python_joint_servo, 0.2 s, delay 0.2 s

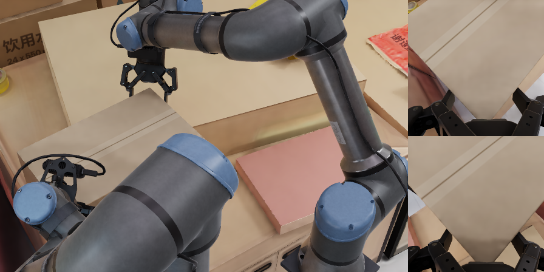R joints -85 -125 -78 -87 116 -131, 619 -240 204, -34 41 -84, 77 64 0, 88. L joints -78 -89 -143 -15 61 57, 460 107 205, 43 -40 -81, -77 -63 -10, 88. Camera -373 455 1311, 52 -47 -71, -67 -74 0
right.servo_j([-1.487, -2.187, -1.360, -1.521, 2.029, -2.282])
right.gripper.move(0.088)
left.servo_j([-1.365, -1.561, -2.498, -0.253, 1.073, 1.003])
left.gripper.move(0.088)

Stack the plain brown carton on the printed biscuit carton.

right.servo_j([-1.488, -2.189, -1.361, -1.518, 2.031, -2.284])
right.gripper.move(0.087)
left.servo_j([-1.360, -1.562, -2.499, -0.259, 1.065, 1.010])
